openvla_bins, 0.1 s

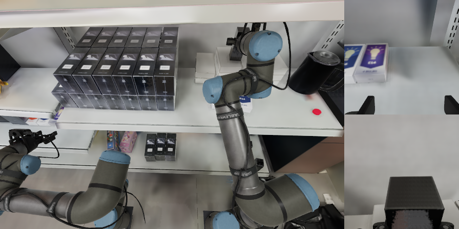R 298 -322 701, 16 -46 87, 99 11 -12, 45. L -700 101 912, 7 -35 93, 100 2 -7, 88. Camera 1187, -3 -61 -80

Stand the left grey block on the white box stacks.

128 128 128 128 128 128 16 128 128 128 128 128 128 255
